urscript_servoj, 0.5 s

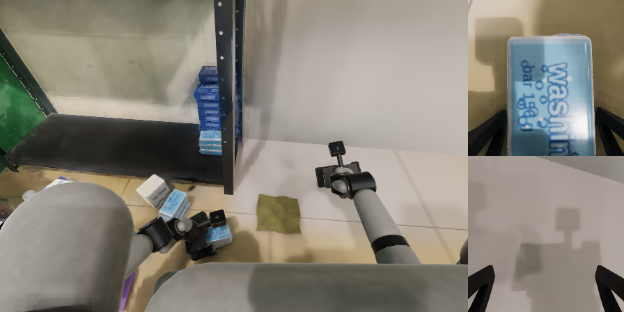R joints 6 15 0 -95 -1 39 -1, 584 -287 30, 73 -13 -68, 3 -97 22, 89. L joints 12 47 -25 -109 -17 21 -46, 373 134 -56, 12 -49 -86, -96 -26 2, 82. Torso joints 13. Base. Camera 64 58 662, 69 0 -73, 1 -100 0
servoj([0.1012, 0.2572, 0.0052, -1.6601, -0.0229, 0.6769, -0.0209]) # right
rq_move(2) # right
servoj([0.2091, 0.8210, -0.4449, -1.8962, -0.2913, 0.3615, -0.8103]) # left
rq_move(23) # left
set_torso([0.013])
set_base([0.000, 0.000, 0.0000])

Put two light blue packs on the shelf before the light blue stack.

servoj([0.2078, 0.8196, -0.4464, -1.8946, -0.2946, 0.3555, -0.8044]) # left
rq_move(141) # left
set_base([0.000, 0.000, 0.0004])
